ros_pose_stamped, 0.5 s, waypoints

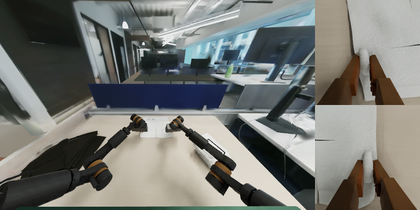R 668 -134 23, 47 8 -88, 14 -99 -1, 9. L 667 153 22, 42 -4 -91, -7 -100 1, 9. Base. Camera 50 2 637, 88 0 -47, 0 -100 0
right_pose: {position: {x: 0.6682, y: -0.1335, z: 0.0231}, orientation: {x: -0.966, y: -0.067, z: -0.247, w: 0.024}}
right_gripper: {position: 0.0087}
left_pose: {position: {x: 0.6673, y: 0.1533, z: 0.0220}, orientation: {x: 0.975, y: -0.035, z: 0.217, w: 0.013}}
left_gripper: {position: 0.0093}
base: {forward: 0.0000, left: 0.0000, turn_left: 0.000}

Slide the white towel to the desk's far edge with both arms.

right_pose: {position: {x: 0.6672, y: -0.1338, z: 0.0234}, orientation: {x: -0.967, y: -0.068, z: -0.246, w: 0.024}}
right_gripper: {position: 0.0064}
left_pose: {position: {x: 0.6675, y: 0.1536, z: 0.0217}, orientation: {x: 0.975, y: -0.036, z: 0.217, w: 0.013}}
left_gripper: {position: 0.0075}
base: {forward: -0.0002, left: 0.0002, turn_left: 0.000}
